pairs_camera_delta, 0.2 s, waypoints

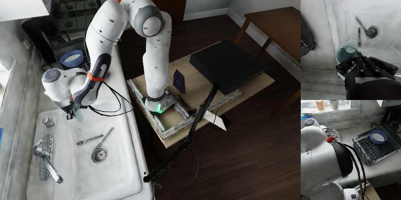R -439 85 904, -17 53 83, 27 84 -47, 5. Camera 922, 0 -57 -82

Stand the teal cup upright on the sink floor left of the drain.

position x=+10 y=+39 z=-14 rotation rx=-0.7 ry=-0.9 rz=+0.6 grip=-4
